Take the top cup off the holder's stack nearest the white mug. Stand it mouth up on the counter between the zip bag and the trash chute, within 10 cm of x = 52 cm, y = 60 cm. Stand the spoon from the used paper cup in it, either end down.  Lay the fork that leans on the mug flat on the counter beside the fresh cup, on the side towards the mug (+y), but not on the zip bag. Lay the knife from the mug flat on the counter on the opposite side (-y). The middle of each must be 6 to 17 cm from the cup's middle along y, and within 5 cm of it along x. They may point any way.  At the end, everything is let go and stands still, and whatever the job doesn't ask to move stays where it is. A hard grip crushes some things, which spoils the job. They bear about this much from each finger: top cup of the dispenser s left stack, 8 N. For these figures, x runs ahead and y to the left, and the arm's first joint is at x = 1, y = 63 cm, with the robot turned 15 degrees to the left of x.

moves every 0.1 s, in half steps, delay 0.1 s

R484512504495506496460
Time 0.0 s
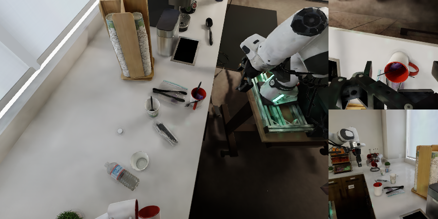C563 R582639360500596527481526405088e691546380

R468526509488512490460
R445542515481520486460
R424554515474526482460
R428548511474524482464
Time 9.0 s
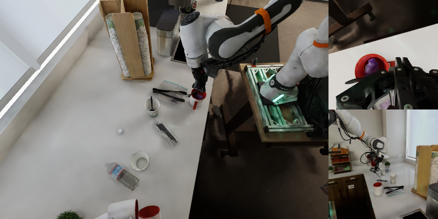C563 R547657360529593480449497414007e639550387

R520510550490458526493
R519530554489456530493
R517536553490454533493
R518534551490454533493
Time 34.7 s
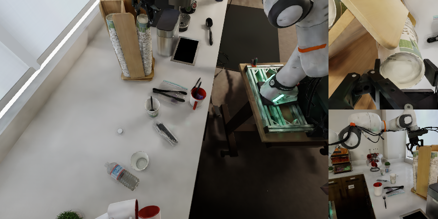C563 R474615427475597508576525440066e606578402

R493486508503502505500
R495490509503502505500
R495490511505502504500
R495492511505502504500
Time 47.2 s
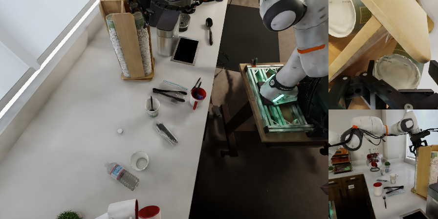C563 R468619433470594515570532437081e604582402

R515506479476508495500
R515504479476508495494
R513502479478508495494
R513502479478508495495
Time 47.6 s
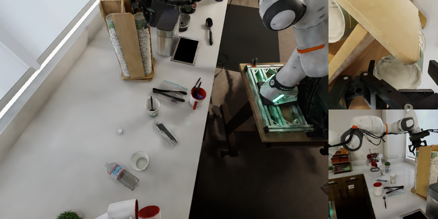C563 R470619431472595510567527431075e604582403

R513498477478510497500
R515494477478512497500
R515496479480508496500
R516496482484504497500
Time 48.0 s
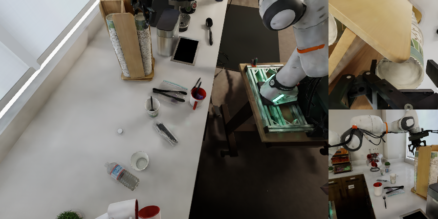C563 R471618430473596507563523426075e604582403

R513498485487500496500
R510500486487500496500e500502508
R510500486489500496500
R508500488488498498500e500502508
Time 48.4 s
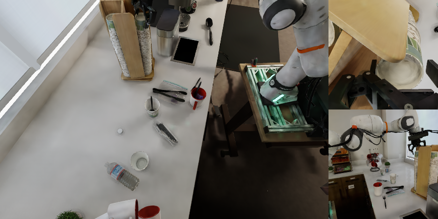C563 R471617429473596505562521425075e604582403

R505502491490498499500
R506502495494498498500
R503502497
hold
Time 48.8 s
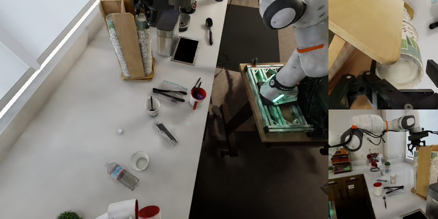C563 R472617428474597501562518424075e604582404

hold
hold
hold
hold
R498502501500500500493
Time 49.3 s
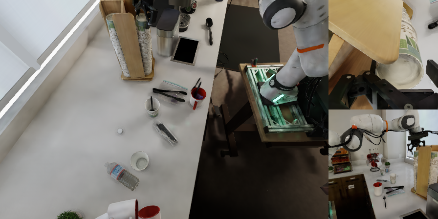C563 R472617428474597501563518424075e604582404

R498502501500500500493
R498502501500500500495
R500506500
R500504500
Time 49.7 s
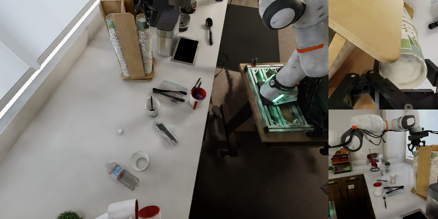C563 R472618428474597501563518424067e604582404

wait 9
R500502500
R500506500
R500510500
R500514500
R500518500501500498500e498504499
R500522500e496506501
R500524500
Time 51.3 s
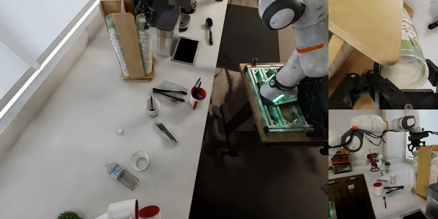C563 R472618428474597501563517424067e604583404

R500526500499500496500e496508501
R500526500e496508501
R500528500
R500524500
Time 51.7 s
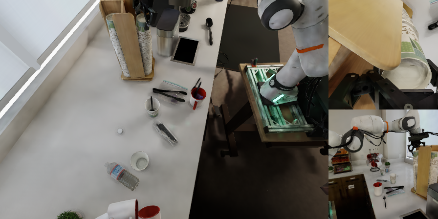C563 R472620428475597500563517424068e603583404

R500520500
R501516498
R501516498
R501514498
R501514498
R501514498
R501514498
R501514498
R501512498
R501512498
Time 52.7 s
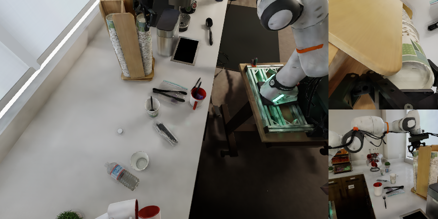C563 R472621428475597501563517425068e603583404

R501512498
R501512498
R501512498
R501510498
R501510498
R501510498
R501510498
R501510498
R501514498
R501516498
R501518498
R501520498
R501520498e498506499
R501520498e498506499
R501520498e498506499
R501520498e498506499
R501520498e498506499
R501520498e498506499
R501520498e498506499
R501520498e498506499
R501520498e498506499
R501520498e498506499
R501520498e498506499
R501520498e498506499
R501520498e498506499
R500506500e500500500
R500490500501500502500e504494499
R498480501
R498470501503500505500
R495458503504500507500e509482497
R494446505505500510500
R494446505505500510500
R494448505505500510500
R494448506505500510500
R494448506505500510500
R494450506505502510500
R496450507505502510500
R498460508504502507500
R502480507
R502504507
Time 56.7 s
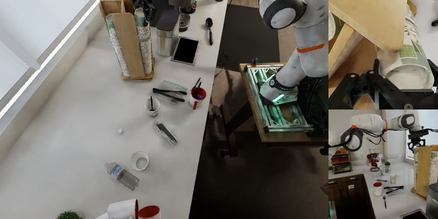C563 R471612428470595502562521425068e604581404

R500518506
R501520504
R499514502
R499506502
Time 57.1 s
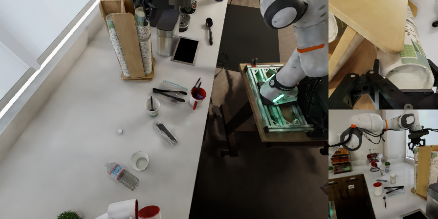C563 R471615429471596502562521425068e604581404

hold
hold
hold
R498486501501500502500
R498476501501500504500
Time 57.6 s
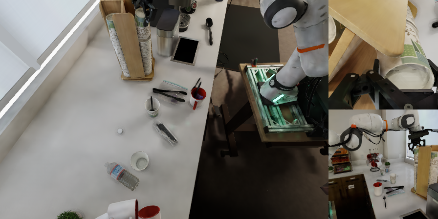C563 R471615429471596503562521425068e605581404

R498460501502500507500
R498446501503500509500
R501420502504500514500
R504400501505500516500
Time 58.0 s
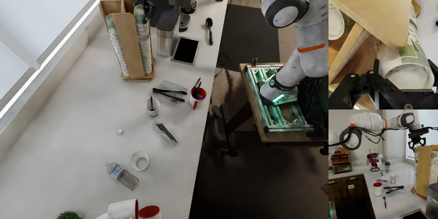C563 R470609430467594504561525425068e606579403

R509386499505500516500
R514382496505500516500
R516386495504500516500
R514390494504500516500
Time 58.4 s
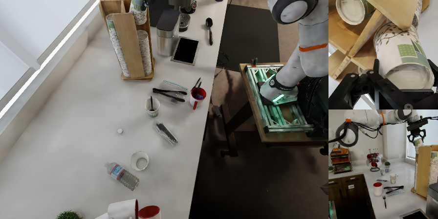C563 R471592430458591507558533426068e609574402

R514404494504500514500
R512414493502500513500
R508444494501500509500
R504470495
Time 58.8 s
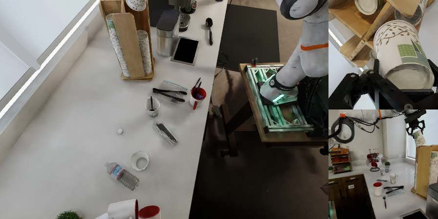C563 R473578429452587509556538426068e612570402

R499490496
R497500497
R497502497
R497502497
R497502497
R497502497
R497502497
hold
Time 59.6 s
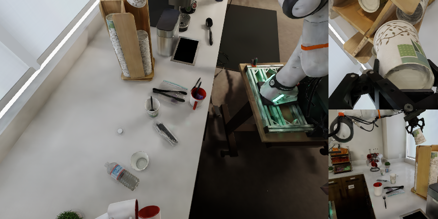C563 R473577429451587509556539426068e613570401

hold
hold
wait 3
R522494484
R543492467
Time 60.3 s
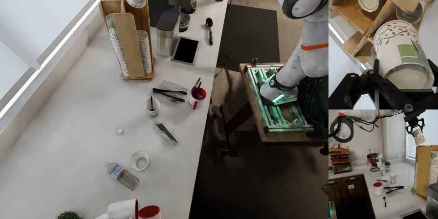C563 R473577428451587509555539426068e614568401

R572490451
R598488440
R614490436
R600496453
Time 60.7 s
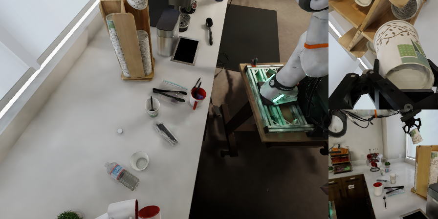C563 R478575421449586508555540427068e623560398

R601522464500496494500
R599544476499494491500
R601560477499492491500
R596574487497488491500
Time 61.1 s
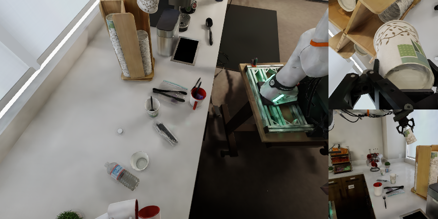C563 R489578415452587509557539428068e636552394

R590580498495484490500
R584584507493482489500
R564562509494486494500
R559562512494486494500
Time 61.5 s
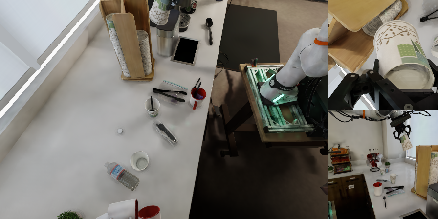C563 R499590415457590505564534431068e644548393

R560562510494484494500
R564570511494482494500
R551552509493486496500
R551554509493486496500
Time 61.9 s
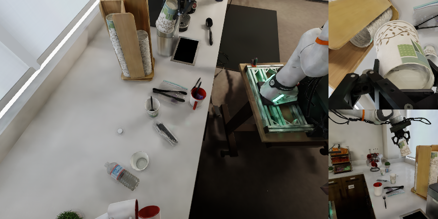C563 R505601417462592502570530435068e648547393

R554556508493484496500
R558566509493482496500
R548548508494486498500
R550550509493486496500
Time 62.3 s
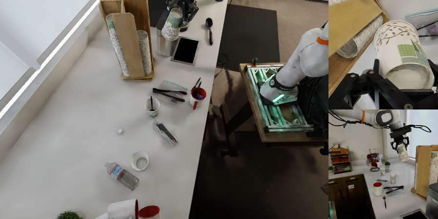C563 R511612419466594499575526439068e650546392

R552552508493484496500
R556562509493482496500
R544546507492486498500
R546548508492486498500
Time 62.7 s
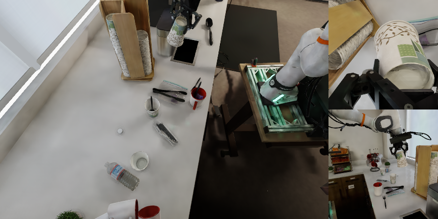C563 R517622420471596496580522444068e652546392

R546552508492486498500
R551560509493484496500
R542544507492488498500
R541546508492486498500
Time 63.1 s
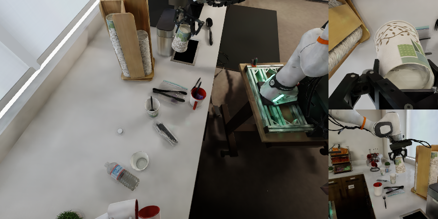C563 R523632421476597493584517449068e652546393

R543550509492486498500
R547562510492484498500
R538546507492488500500
R537550509492488500500
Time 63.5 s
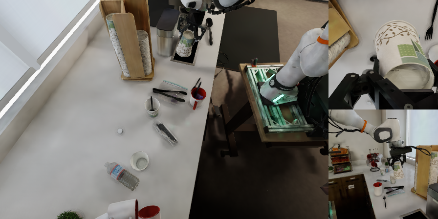C563 R530642423480598491588513454068e652546393

R537554509492486498500
R540564512492484498500
R529550509492488498500
R528554511492488498500
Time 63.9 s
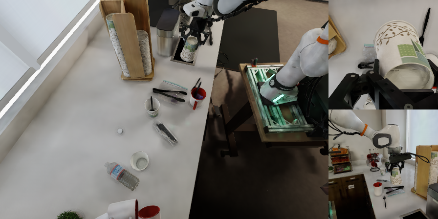C563 R536652424485598489591509459068e652546394

R530558511492486498500
R534568512490484497500
R526552512492488500500
R523556513492490500500
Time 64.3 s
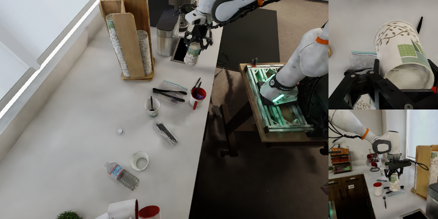C563 R542662425490599486594504465068e650547395

R523560513492490498500
R527570515492488498500
R519556512492490500500
R514562515493492502500
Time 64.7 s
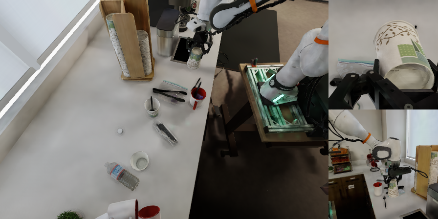C563 R547672427495599485596501470068e646548397

R510568516493494502500
R508574515493494502500
R504560514493496502500
R498554514495498503500
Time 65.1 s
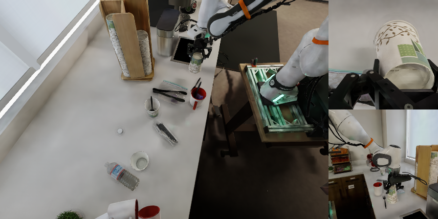C563 R550683428497599484596499473068e641550399

R494546513494500505500
R492540512494500505500
R492534512494500505500
R492528512494500505500
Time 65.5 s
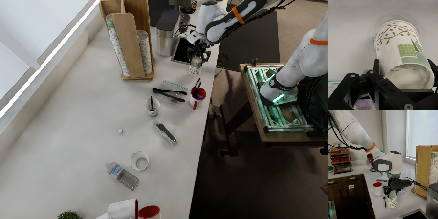C563 R551690429498599484597498474068e637552402

R493522510496500505500
R491518510496500505500
R491514510496500505500
R491514508494502505500
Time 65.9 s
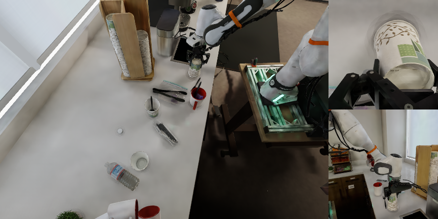C563 R551694430498599484597498474068e634554403

R491514508494502505500
R491510508494500505500
R491504508494500505500
R489500507496500507500
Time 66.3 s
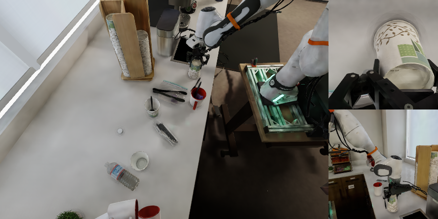C563 R551697430498599484597498474068e633554403

R488496507496500507500
R489494507496500505500
R490494505494502505500
R492496506
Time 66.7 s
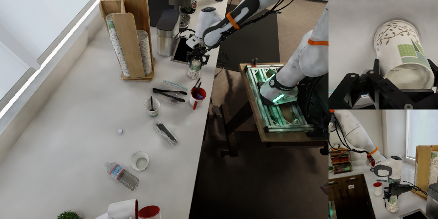C563 R551697430496598483597499474068e633555403

R492496506
R493496504
R494498500
R497500497
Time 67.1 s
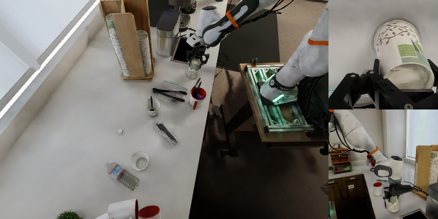C563 R550696431495598482596500473068e633555404

hold
R499502496
hold
hold
hold
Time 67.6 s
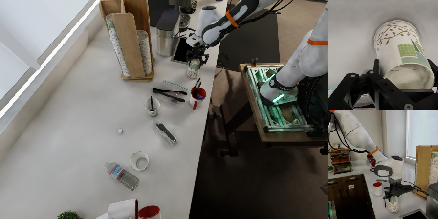C563 R549696431495598482596500473068e633555404

hold
hold
R502498499500500500520
R502498499500500500520
R502498499500500500518
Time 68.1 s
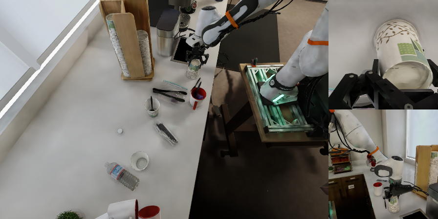C563 R549696431495598482596500473079e633555404

R502498499500500500508
hold
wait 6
R502482501491500501500
R502466501482500505500
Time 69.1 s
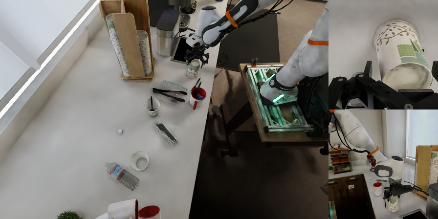C563 R550696430495598481596500473088e633555404

R500442506468498509500
R500424513460498513500
R498432514454498515500
R498450512454500515500
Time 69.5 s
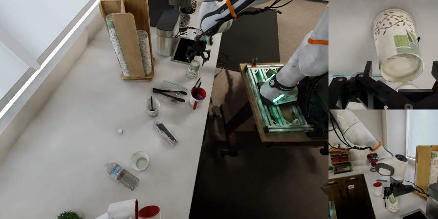C563 R550688430491592462596499473088e636554406

R496472507452500515500
R494490505452498515500
R491502503450498514500
R489512507450498514500
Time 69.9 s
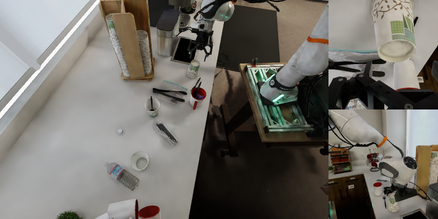C563 R551681429484579440596500473088e637555412

R489516509450500514500
R488516511450500514500
R489518509450500514500
R489520509450498514500
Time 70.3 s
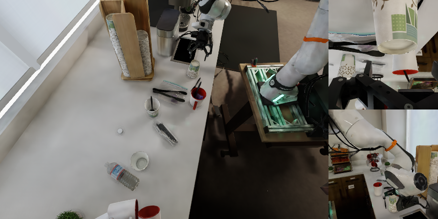C563 R551680428478559422596500473088e633562422

R489528507450498512500
R490532505453498511500
R490534505462500509500
R490536505469500507500
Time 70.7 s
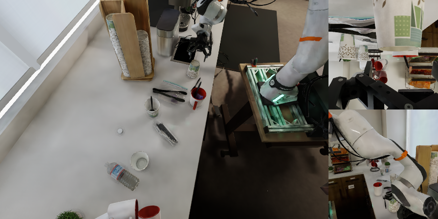C563 R550682428475538411596501474088e629571431

R493534504471500506500
R493532502471500506500e496576568
R495530503473500506500e502572563
R498526506480500504500
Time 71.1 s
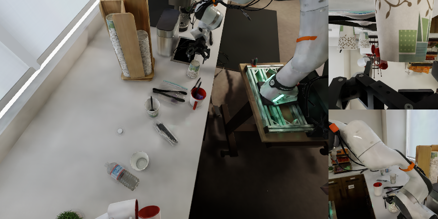C563 R548684427474524407596501473088e627578438

R503522509489498501500
R503518509
R505514506
R505514504
